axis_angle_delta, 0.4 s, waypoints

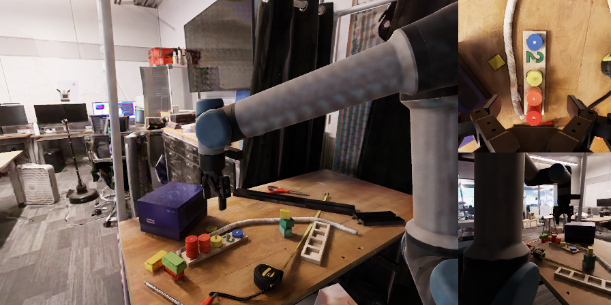R 548 79 159, 0 -1 -100, -99 16 0, 85. Camera 48 473 471, 71 -66 -24, -68 -73 -3

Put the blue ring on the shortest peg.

done
